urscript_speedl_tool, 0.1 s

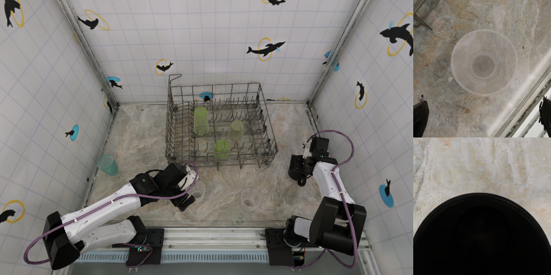R 403 870 449, 12 89 43, 97 0 -26, 79. L -98 829 320, 37 88 29, 62 0 -78, 95. Camera 971, -1 82 57, 100 2 0

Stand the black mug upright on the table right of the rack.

speedl(in_tool([-0.033, -0.002, 0.035, 0.01, -0.05, -0.01]), a=5) # right
rq_move(60) # right
speedl(in_tool([0.000, 0.000, 0.000, 0.00, 0.00, 0.00]), a=5) # left
rq_move(0) # left
